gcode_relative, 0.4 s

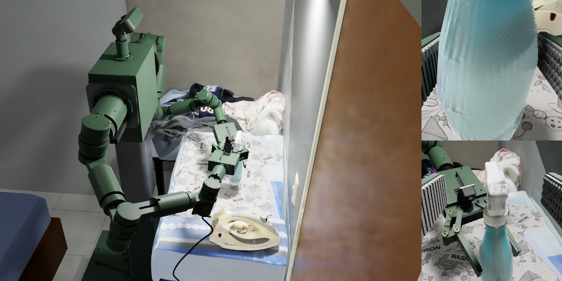R 437 -133 291, 15 97 -19, 99 -16 -3, 69. L 449 -67 134, 34 -88 -34, -93 -36 1, 62. Camera 497 -1560 1283, -9 82 -56, 99 10 0

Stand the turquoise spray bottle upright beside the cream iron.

T1 G91 G1 X1.1 Y6.9 Z-3.8 A-0.1 B0.1 C0.3 S65.1
T2 G91 G1 X-0.4 Y1.2 Z-1.7 A0.2 B0.1 C0.0 S48.6
